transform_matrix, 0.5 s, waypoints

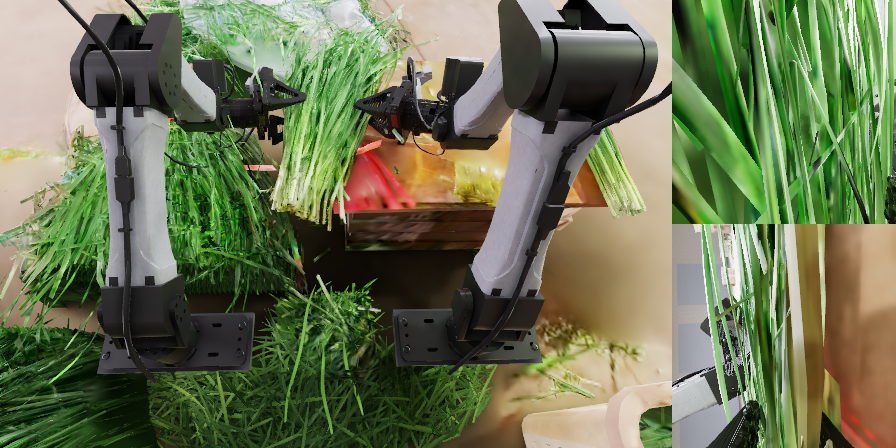R 417 -78 331, 41 87 -28, -9 -27 -96, 24. L 455 46 281, 10 -99 -8, -9 -9 99, 94. Camera -83 -3 859, 44 -3 -90, -2 -100 2
right matrix: 0.908 -0.086 0.410 0.417 -0.418 -0.265 0.869 -0.078 0.034 -0.960 -0.277 0.331; gripper: 0.024
left matrix: 0.991 -0.093 0.095 0.455 0.087 -0.087 -0.992 0.046 0.101 0.992 -0.079 0.281; gripper: 0.094

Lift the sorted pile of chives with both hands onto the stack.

right matrix: 0.910 -0.085 0.406 0.417 -0.414 -0.263 0.872 -0.078 0.033 -0.961 -0.274 0.331; gripper: 0.019
left matrix: 0.990 -0.068 0.122 0.457 0.115 -0.108 -0.987 0.049 0.080 0.992 -0.099 0.276
